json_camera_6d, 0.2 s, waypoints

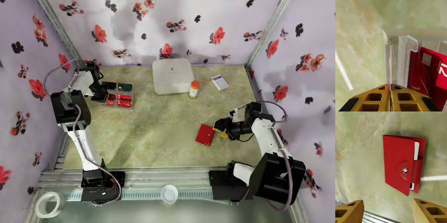R 253 97 809, -57 20 80, 73 58 36, 49. L -361 -63 947, 2 44 90, 14 -89 43, 1. Camera 851, 0 -50 -86
{"right": {"position": [0.253, 0.097, 0.809], "rotation": [0.393, -0.786, 0.477, 0.725, 0.584, 0.365], "gripper": 0.049}, "left": {"position": [-0.361, -0.063, 0.947], "rotation": [-0.989, -0.120, 0.082, 0.144, -0.889, 0.434], "gripper": 0.001}}

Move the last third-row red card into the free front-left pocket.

{"right": {"position": [0.253, 0.097, 0.809], "rotation": [0.393, -0.787, 0.475, 0.727, 0.582, 0.363], "gripper": 0.050}, "left": {"position": [-0.361, -0.058, 0.960], "rotation": [-0.990, -0.121, 0.079, 0.143, -0.891, 0.431], "gripper": 0.000}}
